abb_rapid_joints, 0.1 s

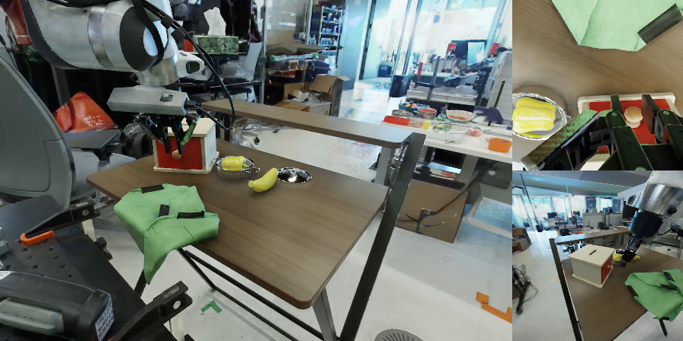R joints 1 33 17 -126 -21 174 -5, 567 237 91, 22 19 -96, -64 77 0, 26. Camera 239 -348 323, 66 64 -40, 71 -71 3
MoveAbsJ [0.9,33.4,17.1,-125.8,-21.2,173.6,-5.5], vmax, fine, tool0;
g_MoveTo 26.2;

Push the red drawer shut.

MoveAbsJ [-2.2,29.9,17.8,-128.8,-20.5,165.7,-6.3], vmax, fine, tool0;
g_MoveTo 26.3;
